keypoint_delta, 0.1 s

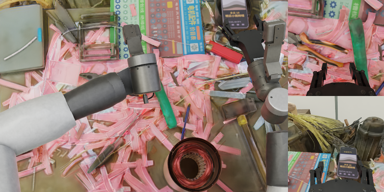R 252 838 428, -17 26 95, 99 2 17, 72. L -19 957 296, -8 97 22, 98 4 18, 49. Camera 1020, 0 97 26, 100 0 0

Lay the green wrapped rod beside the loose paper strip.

L532501489503499507496501495
